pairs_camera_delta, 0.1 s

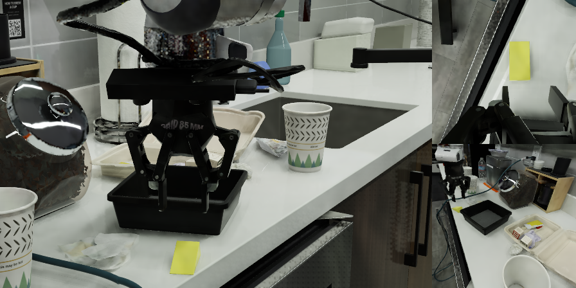R -40 73 894, 1 97 23, -99 -2 13, 50. Camera 366, 0 -97 -25

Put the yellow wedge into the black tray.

position x=+3 y=+2 z=-7 rotation rx=+0.6 ry=+0.0 rz=+0.3 grip=-1
